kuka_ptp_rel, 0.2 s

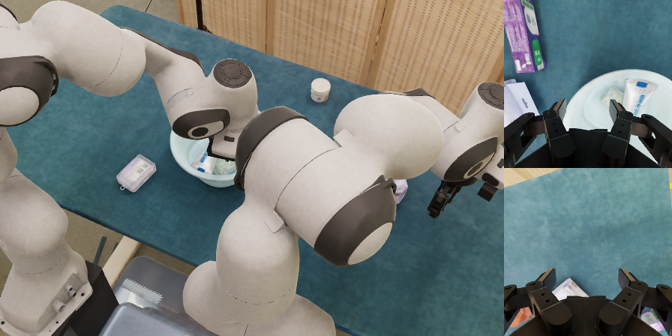R joints -1 -1 -26 -135 -1 134 33, 441 -481 204, 0 -1 -100, -97 26 0, 85. L joints -12 1 -24 -144 11 151 80, 395 -30 144, 12 1 -99, -17 98 -1, 60. Camera -314 -382 1256, 51 24 -82, 42 -91 0

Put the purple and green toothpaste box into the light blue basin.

L: PTP_REL {A1 -3.49, A2 2.63, A3 -2.66, A4 3.64, A5 0.08, A6 -2.72, A7 -6.80}
L: GRIP(59.8)
